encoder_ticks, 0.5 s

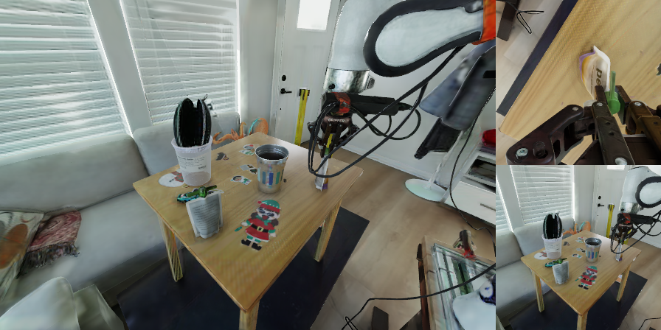R joints -12 -15 9 -126 1 112 61, 479 -21 115, 1 -1 -100, 90 44 0, 16. Camera 386 510 377, 48 -70 -53, -82 -57 1
1909,1877,2153,617,2064,3321,2744,16

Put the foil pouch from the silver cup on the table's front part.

1910,1877,2153,622,2066,3310,2738,53
